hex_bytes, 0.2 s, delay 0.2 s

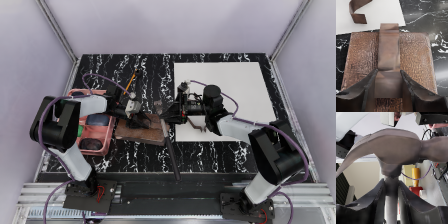R -28 633 352, -100 5 2, 5 100 0, 17. L -101 779 401, 94 29 -17, -17 -1 -99, 30. Camera 852, -1 86 51, 100 1 0

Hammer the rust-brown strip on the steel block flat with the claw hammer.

800800800800800800FFF800800800800800800FFF
